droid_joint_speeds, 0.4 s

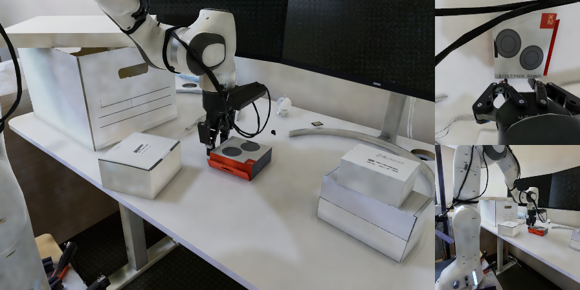R joints -5 5 12 -127 -2 132 -94, 531 67 27, -1 -1 -100, -97 -24 1, 59. Camera -13 -528 472, 59 65 -48, 74 -67 0

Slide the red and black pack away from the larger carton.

[0.01, 0.00, -0.01, 0.00, 0.00, 0.00, -0.01, 0.33]
